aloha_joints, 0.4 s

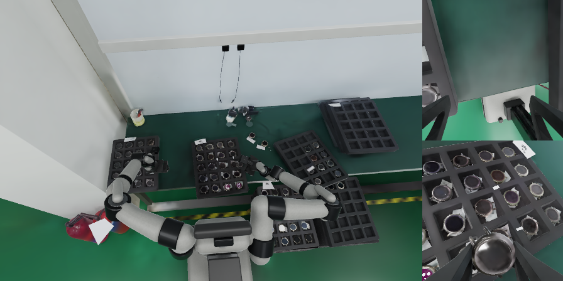R joints -34 83 -58 -125 33 2 -20, 398 -162 124, 42 65 -64, 90 -40 19, 39. L joints -82 60 -93 -82 106 49 -5, 405 290 137, 15 -26 -95, -13 -96 24, 80. Camera -90 33 1316, 49 -3 -87, -9 -100 -1
[-1.435, 1.049, -1.627, -1.440, 1.857, 0.849, -0.094, 0.89, -0.593, 1.456, -1.007, -2.178, 0.568, 0.039, -0.356, 0.43]

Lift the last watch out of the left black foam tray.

[-1.428, 1.090, -1.685, -1.481, 1.889, 0.763, 0.046, 0.89, -0.627, 1.594, -1.029, -2.177, 0.705, 0.093, -0.361, 0.31]
